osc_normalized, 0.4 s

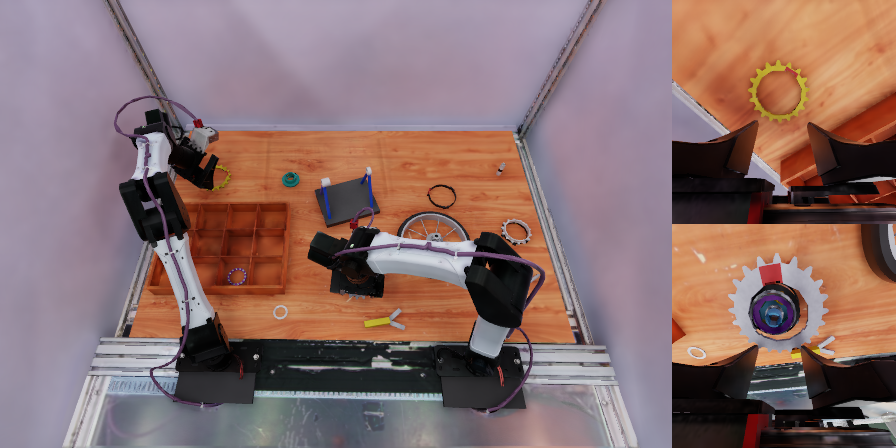R 150 -23 65, 29 -6 -96, -10 -99 3, 69. L 506 440 46, 38 -30 -87, -59 -80 2, 81. Camera -181 8 936, 51 3 -86, 2 -100 -2

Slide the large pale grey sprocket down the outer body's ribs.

[-0.002, 0.004, -0.063, 0.000, 0.000, 0.000, 0.36, 0.000, 0.000, 0.000, 0.000, 0.000, 0.000, -0.83]
